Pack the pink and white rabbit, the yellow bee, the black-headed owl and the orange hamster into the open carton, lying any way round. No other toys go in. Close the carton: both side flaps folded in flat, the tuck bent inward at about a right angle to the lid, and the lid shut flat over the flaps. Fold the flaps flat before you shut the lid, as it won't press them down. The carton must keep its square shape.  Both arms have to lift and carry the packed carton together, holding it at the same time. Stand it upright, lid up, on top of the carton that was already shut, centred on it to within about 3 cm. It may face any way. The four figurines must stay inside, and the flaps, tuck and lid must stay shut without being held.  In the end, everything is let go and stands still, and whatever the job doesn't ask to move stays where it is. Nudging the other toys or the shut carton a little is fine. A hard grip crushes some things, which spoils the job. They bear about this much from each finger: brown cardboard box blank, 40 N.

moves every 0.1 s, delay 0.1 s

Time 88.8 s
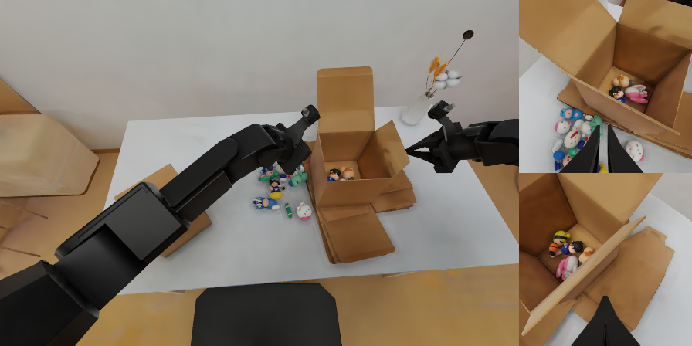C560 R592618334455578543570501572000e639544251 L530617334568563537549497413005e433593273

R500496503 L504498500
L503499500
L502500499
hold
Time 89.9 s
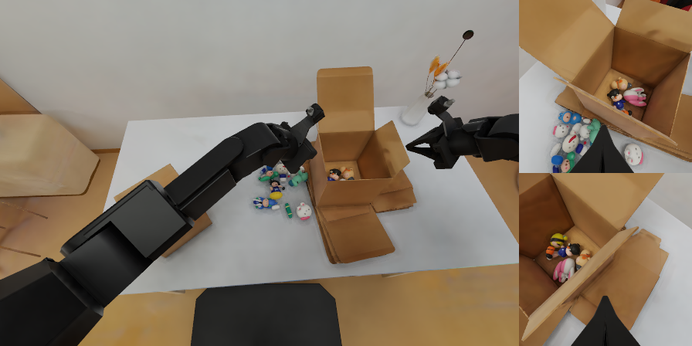C560 R591616335457579544570498571000e639544251 L533616334569563536549497413000e435593274

R479491500 L509495503
R477491500 L508496504
R473492500500499503500 L512496503
R472493499499499503500 L516496503
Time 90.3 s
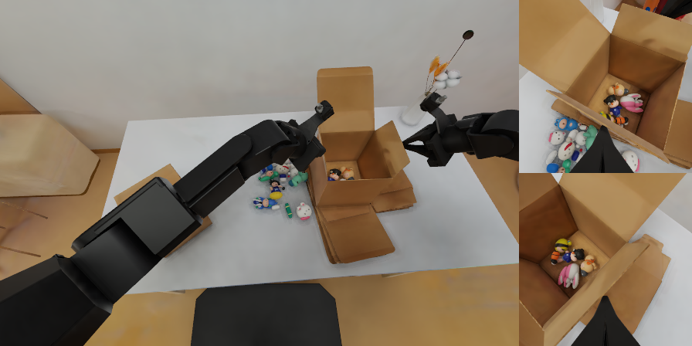C560 R586614336458579544570498571000e639544252 L538615334569563536549496413000e439593275

R471497499500498503500 L520498501
R471499499 L520501501
R474506498 L518506501
R475510496 L517509502
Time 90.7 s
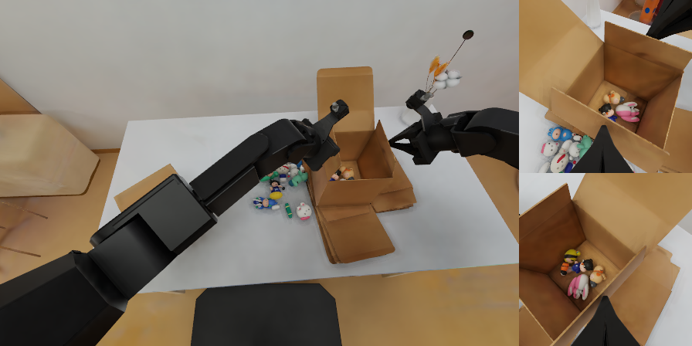C560 R577614336456578544570499571000e637547254 L545615334569563536548497413000e445593277

R479515495 L514513503
R482519494 L512516502
R487520494 L507516502
R491522492 L505515501
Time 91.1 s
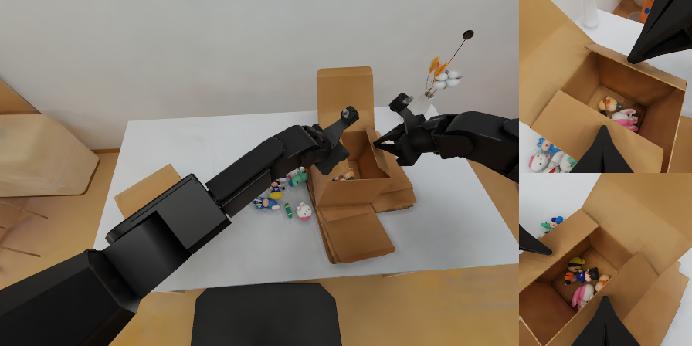C560 R570616337455577545569498572000e635551257 L551620334569563536548497413000e450593277

R498523492497501500500 L502513501
R501523492496501499500 L501512500
R501518492497501500500 L499510499e499497504
R500514493 L498510499499500503500e499497504
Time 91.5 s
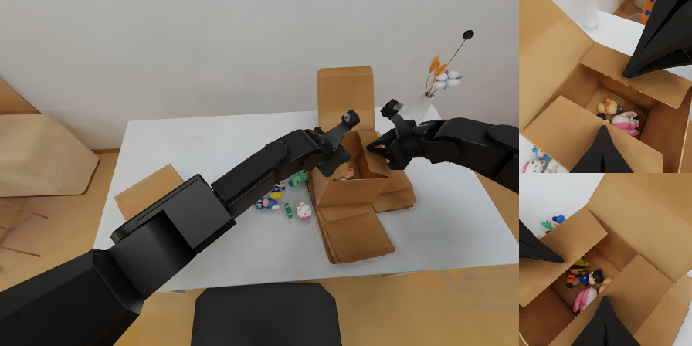C560 R569620337455577545569498572000e633553258 L553622335570561537549497413000e452593278

R501512492497501500500 L496510498498500503500
R501511493497501500500 L494508500
R501510493 L494508501
R501510493 L494508501
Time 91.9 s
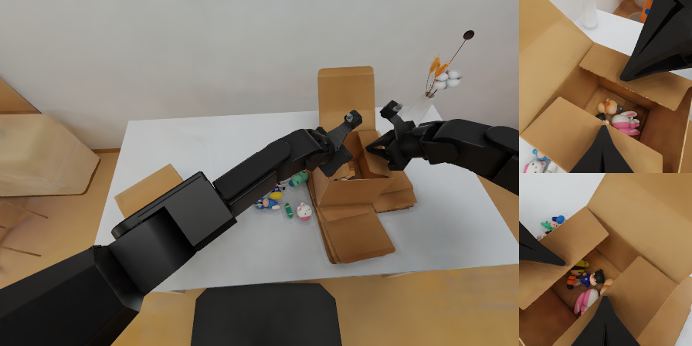C560 R569621337455577545569498572000e633554258 L554622335570562537548498412000e452592279

R501508494 L494507501
R500505497 L495507501
R500504497 L496507500
R500504497 L496506500
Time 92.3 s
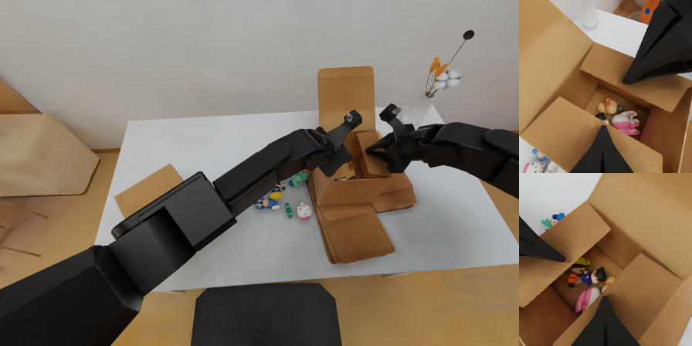C560 R569622336455577545569499572000e633554257 L554622335569562536548498412000e452592279

R500504497 L496506501
R500504497 L496506501
R501504497 L496506501
R500504498 L496506501
R501504498 L496506501
R501504498 L496506501
R501504498 L496506501
R501504498 L496506500
R509485501 L487491500
R517468504499500499500 L479476500
R517456518501495493512 L468470499503499498509
R513448533504491490512 L465466498506499494509
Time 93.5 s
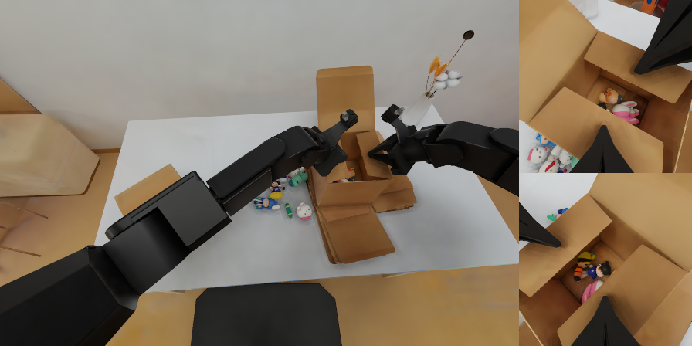C560 R571621333456581538568503573001e633552258 L548621334566567535549497413000e448592278

R494442558506485487535 L457473487505500492524
R484449564504481482527 L448478483506501491518
R478451570504479480540 L441480482507500491527
R482451570503479479528 L441479483506499491519
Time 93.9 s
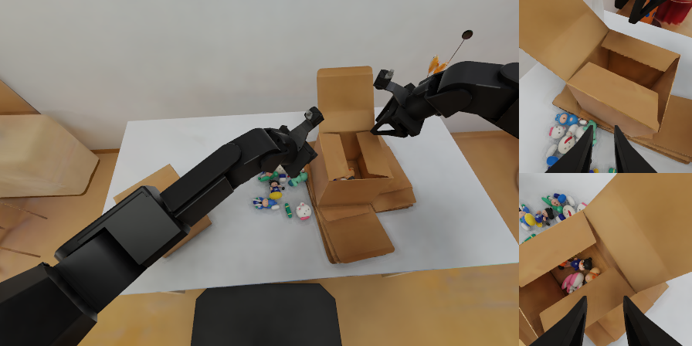C560 R569607348467591526546491588042e627546273 L529615331571559538550496413025e430593270

R489452569503482479539 L449477483506500492523
R490454567503483480526 L454479485507500493515
R493467556502486483526 L465481487506501494516
R494476549502490487514 L471484488504501495510
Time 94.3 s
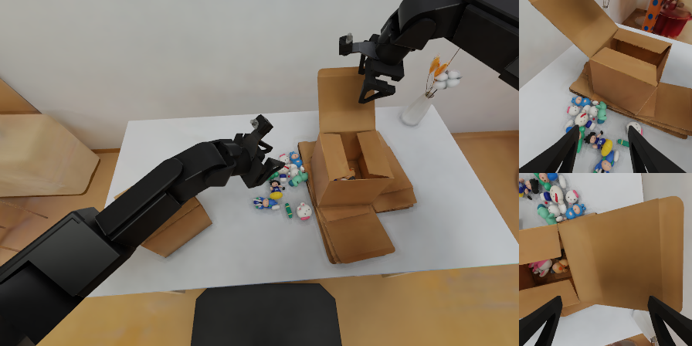C560 R562596369488598518512484598089e606535298 L509612325575551542550497414052e411591259

R498497536502494490508 L486485493504501496506
R499510529502497492500 L495488497503500498500
R502515518501498495500 L503488497502501498500
R502511513502500497500 L503488497503501498500
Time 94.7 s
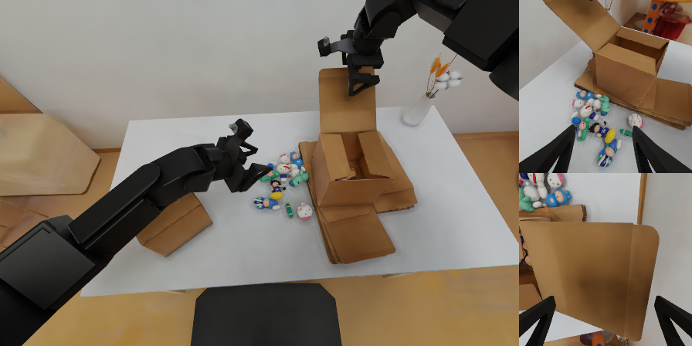C560 R558603380499599516498484599099e587529309 L503611323576549542550496414058e405588255

R506507510503500498500 L503488498503501498500
R505508505 L503488497502501498500
R505503504 L502492499
R500499502 L500495500
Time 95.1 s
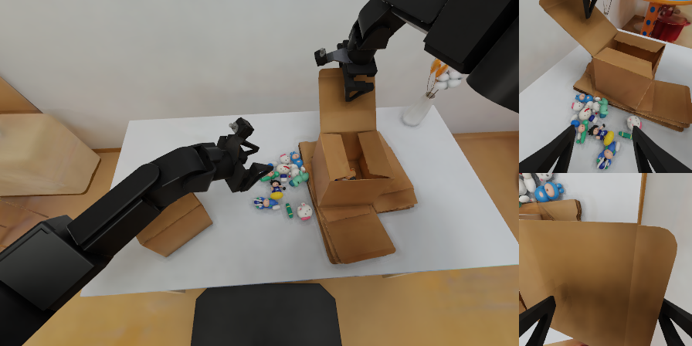C560 R560609382501598518498483598099e581530311 L504609323577547542550497413058e405588255

R498492505 L500498500
R499489506
R500489506
R500489506
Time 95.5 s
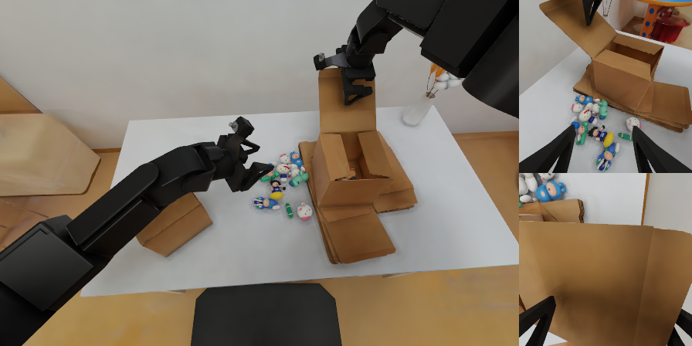C560 R559611381501599517497483599099e580531311 L504608323578547543549497413058e405588255

R500489506
R500492504
R500492504
R499492504
R498493503
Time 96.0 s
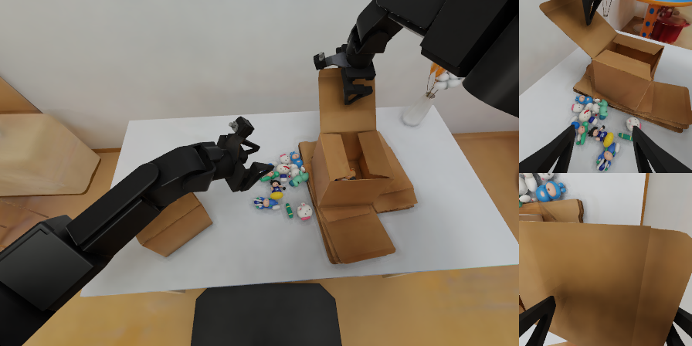C560 R559610381501599517497483598099e580531311 L504608323578547543549497413058e405588255

R499496502
hold
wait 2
R502502495
R503504489500501501500
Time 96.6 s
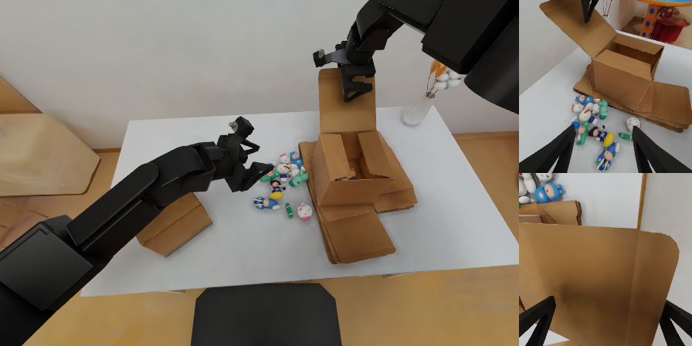C560 R559609382502598518496482598099e581530311 L504608323577547543549497413058e405588255

R501502483499500503500
R499501480
R494501478498499502500
R493497479
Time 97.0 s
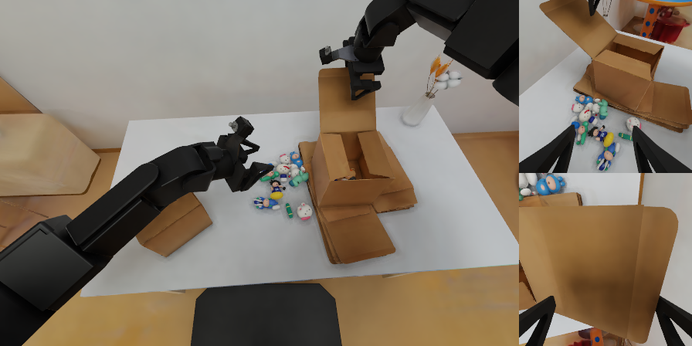C560 R562604379503598520498480598099e590531308 L504608323577547543549497413058e405588255

R495496478
R498497478
R498499477499498502500
R497500476
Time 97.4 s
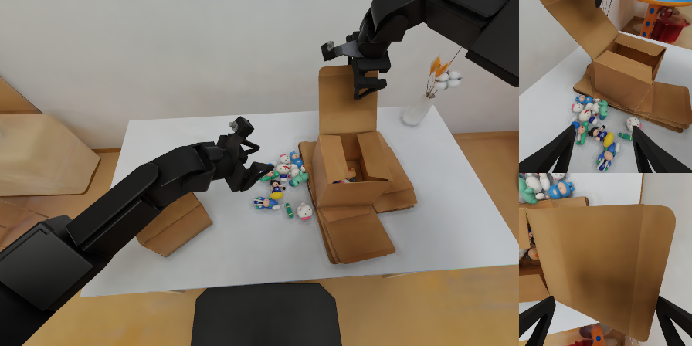C560 R561598374503598521498479598099e598531304 L504608323577547543549497413058e405588255

R497499474499499501495
R497497475500499501495
R497495472501498501490
R498494471501498501490
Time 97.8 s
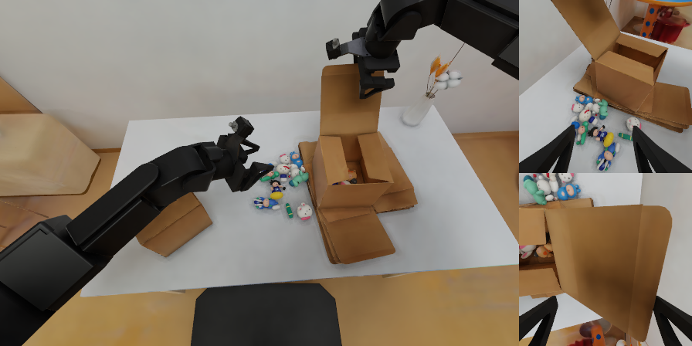C560 R561592367503597524499476597093e606531299 L504608323577547543549497413058e405588255

R497494469501497502490
R496495469502498502490
R496496468503498501490
R496498468503497501490
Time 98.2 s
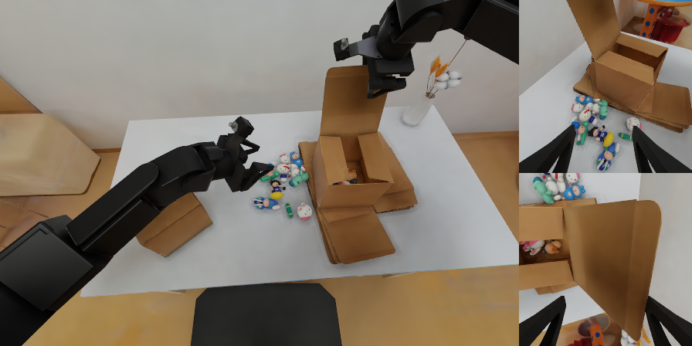C560 R561587359503595530499470595076e614531293 L504608323577547543549497413058e405588255

R495502480501498502490e511495491
R496505493499498501490e502493500
R500506502498499499490
R500499509499500500490
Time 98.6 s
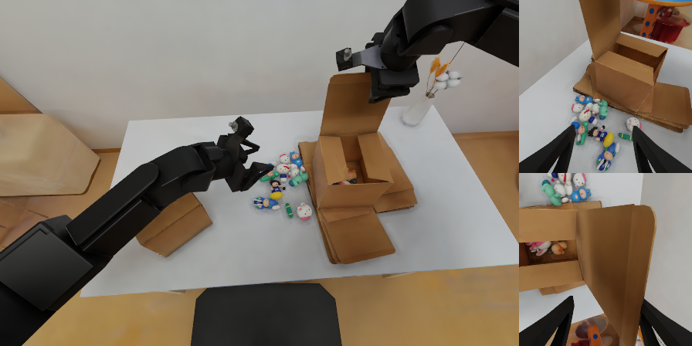C560 R560586353501595533497467594060e618530290 L504608323577547543549497413058e405588255

R501501507499501500490
R499502504499501500490
R499503500499500500490
R499503501499500500490
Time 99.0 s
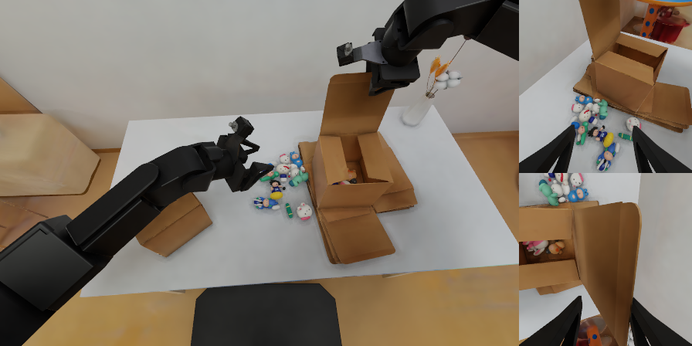C560 R561585355501595533497467595043e618529290 L504608323577547543549497413058e405588255

R499503500499501501493
R499503500
R499502500
R500502500
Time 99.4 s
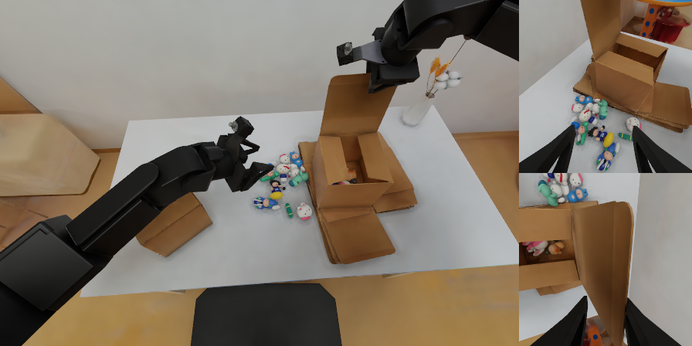C560 R561585355501595533498467595035e618529290 L504608323577547543549497413058e405588255

hold
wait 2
R498503501500500499500
R496504503
R494504503500501499500
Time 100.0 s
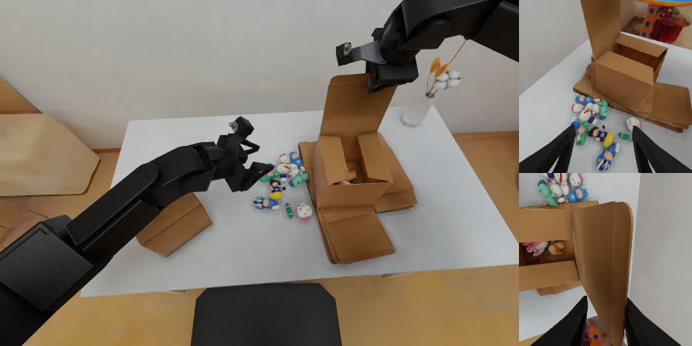C560 R560586355501595532498468595035e617529291 L504608323577547543549497413058e405588255

R496504503
R499503501500500499495
R501502500500500499495e499495502
R501502500500500499493e499495501
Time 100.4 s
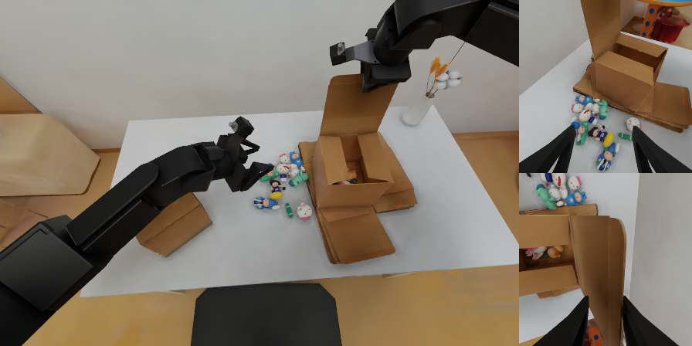C560 R558587356501595532498468595031e615530292 L504608323577547543549497413058e405588255

R502498501
R501497501
R501498501
hold
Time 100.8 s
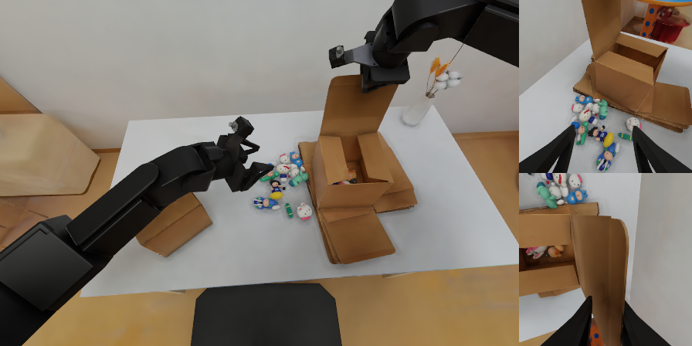C560 R558588356502595532498468595025e615529293 L504608323577547543549497413058e405588255

hold
R500498501500500500495
R500498501500500500495
R501499501500500500493
R501501500500500500495
hold
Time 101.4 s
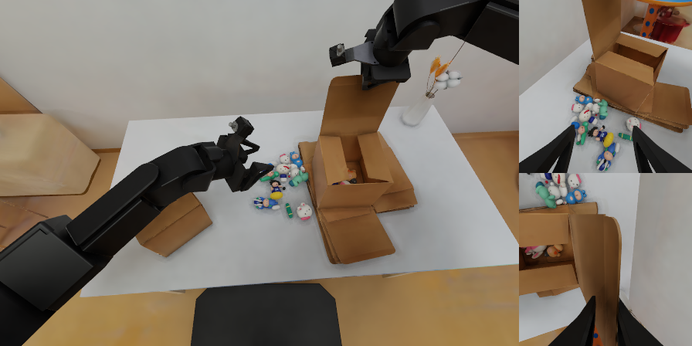C560 R558587356502595532498468595017e615528293 L504608323577547543549497413058e405588255

hold
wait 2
R500501499500500500495
R500500499501500500495
R499501499507500500494
